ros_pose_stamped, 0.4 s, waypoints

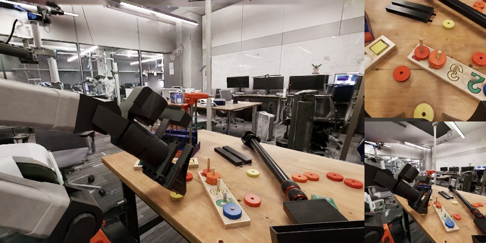R 221 3 33, 74 0 -67, 1 -100 1, 58. Camera -11 -314 276, 63 75 -21, 76 -64 -3
pose: {position: {x: 0.2208, y: 0.0026, z: 0.0333}, orientation: {x: 0.913, y: 0.006, z: 0.407, w: 0.001}}
gripper: {position: 0.0582}

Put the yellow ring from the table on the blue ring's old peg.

pose: {position: {x: 0.2224, y: 0.0025, z: 0.0176}, orientation: {x: 0.915, y: 0.005, z: 0.403, w: 0.001}}
gripper: {position: 0.0579}
